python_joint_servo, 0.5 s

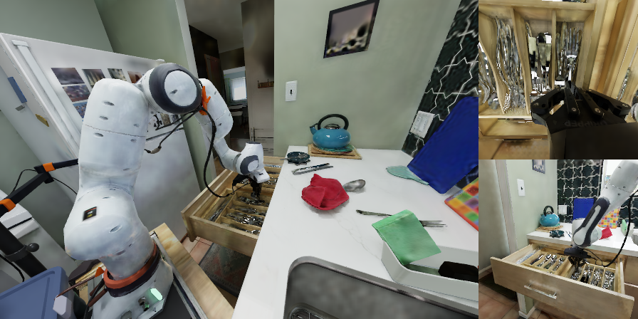R joints -8 25 4 -127 -4 154 69, 548 -39 -154, 1 0 -100, 95 32 1, 11. Camera 42 -438 396, 64 65 -41, 68 -73 -10
arm.servo_j([-0.145, 0.443, 0.073, -2.219, -0.064, 2.685, 1.211])
arm.gripper.move(0.011)

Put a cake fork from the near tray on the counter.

arm.servo_j([-0.150, 0.281, 0.082, -2.245, -0.045, 2.534, 1.200])
arm.gripper.move(0.000)
